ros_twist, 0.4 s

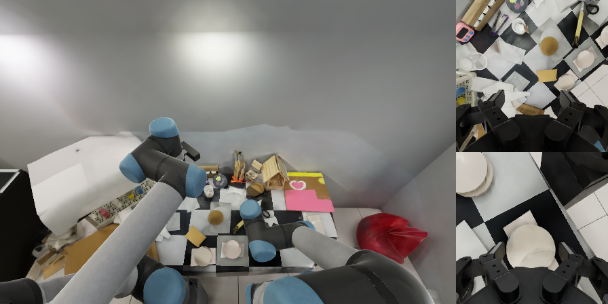R 196 -114 20, -14 -25 -96, -88 47 0, 85. L 327 219 301, -3 0 -100, -68 -73 3, 85. Camera -102 21 962, 68 2 -74, 2 -100 -1

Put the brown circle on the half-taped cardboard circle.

right_twist: {linear: {x: 0.000, y: 0.000, z: 0.050}, angular: {x: 0.00, y: 0.00, z: 0.00}}
right_gripper: {position: 0.085}
left_twist: {linear: {x: 0.000, y: 0.000, z: 0.000}, angular: {x: 0.00, y: 0.00, z: 0.00}}
left_gripper: {position: 0.085}
